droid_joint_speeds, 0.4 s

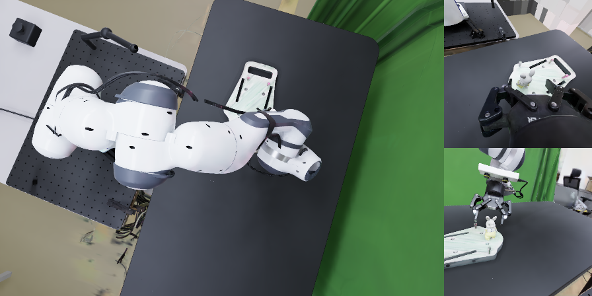R joints -2 40 15 -102 20 103 23, 455 211 80, -64 34 -69, 40 92 8, 88. Camera 435 10 1187, -3 6 -100, 93 37 0

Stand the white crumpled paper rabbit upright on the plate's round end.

[0.01, 0.00, -0.01, 0.00, 0.00, 0.00, 0.00, 0.00]
